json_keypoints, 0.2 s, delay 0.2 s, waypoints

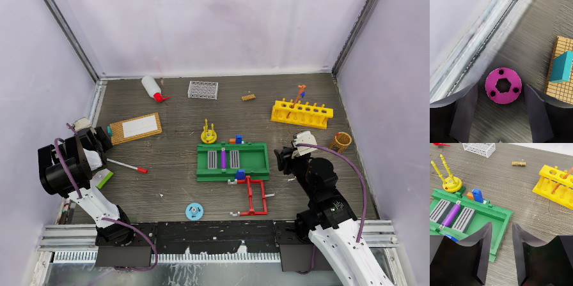R 225 -223 202, 92 34 -19, 34 -94 0, 27. L 365 491 22, 73 46 -51, 53 -84 -1, 63. Camera -171 -29 950, 50 2 -87, -1 -100 -3
{"right": {"points": [114.8, -263.7, 225.1, 217.2, -201.0, 202.1, 233.4, -245.3, 202.0]}, "left": {"points": [278.3, 435.3, 83.5, 387.5, 456.0, 22.2, 343.3, 525.8, 22.7]}}

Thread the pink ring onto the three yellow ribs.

{"right": {"points": [115.5, -265.0, 224.7, 217.1, -200.8, 201.6, 234.0, -245.3, 201.3]}, "left": {"points": [284.3, 437.5, 81.2, 393.9, 458.6, 20.6, 349.1, 528.7, 21.1]}}
